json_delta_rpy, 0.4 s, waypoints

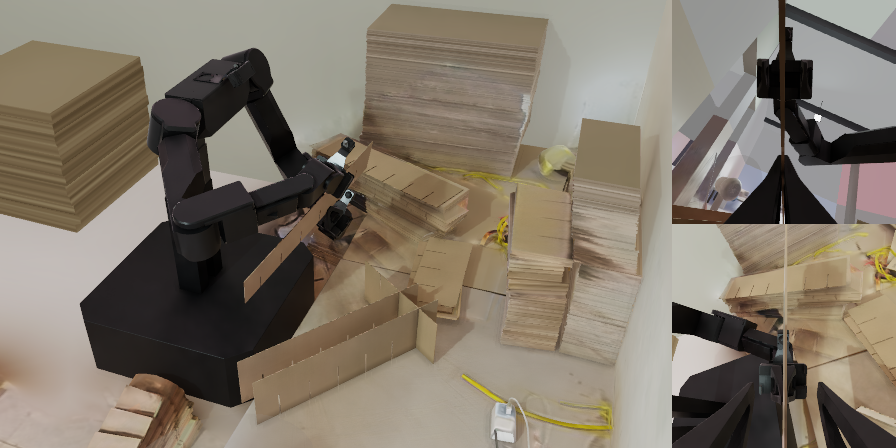R 402 -96 375, 0 85 -52, 93 -20 -32, 49. L 364 -68 255, 17 -60 78, -92 20 34, 1. Camera 908 -1529 1274, -28 78 -56, 94 34 0

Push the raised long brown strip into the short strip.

{"right": {"position": {"x": -3.1, "y": 10.1, "z": -16.0}, "rotation": {"roll": -0.6, "pitch": 1.0, "yaw": -0.2}, "grip": 0.08}, "left": {"position": {"x": 0.1, "y": 0.1, "z": 0.0}, "grip": 0.00}}
